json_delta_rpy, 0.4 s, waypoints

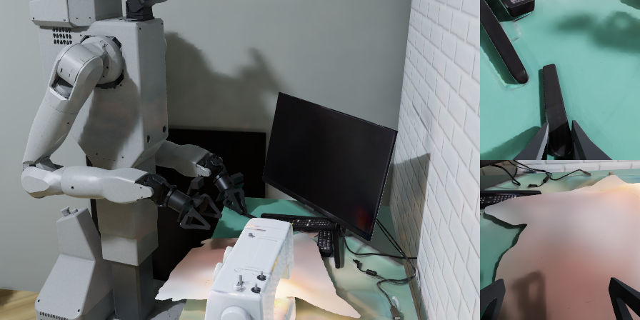R 449 -253 119, 93 -2 -37, -1 -100 2, 89. L 437 52 13, 70 -42 -57, -55 -83 -7, 20. Camera 1042 -1661 871, -32 88 -34, 94 34 0

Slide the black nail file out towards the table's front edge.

{"right": {"position": {"x": 0.0, "y": 0.1, "z": 0.0}}, "left": {"position": {"x": 2.0, "y": -4.0, "z": 2.6}, "rotation": {"roll": -0.5, "pitch": 0.2, "yaw": -0.7}, "grip": 0.09}}
